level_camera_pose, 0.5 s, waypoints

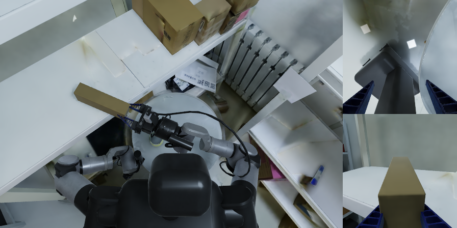R -211 850 322, -91 -22 36, 36 5 93, 48. L -225 1341 130, -5 100 -6, 64 8 76, 84. Camera 1430, -1 94 34, 100 1 0
R447712331409478536536505593048 L444835282495600494564508576084

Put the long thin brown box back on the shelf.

R430711334405485527527504596006 L444835282495600494564508576085
